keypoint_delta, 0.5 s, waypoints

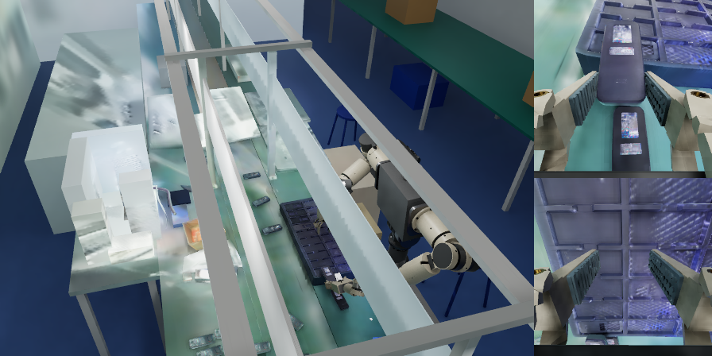R 305 1655 1713, 0 100 -1, 97 1 25, 51. L 319 1696 1407, -19 65 74, 95 -6 31, 45. Camera 1777, 0 60 80, 100 0 0

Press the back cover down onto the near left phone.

R500500500496500499504500501 L550506416474499498499492503
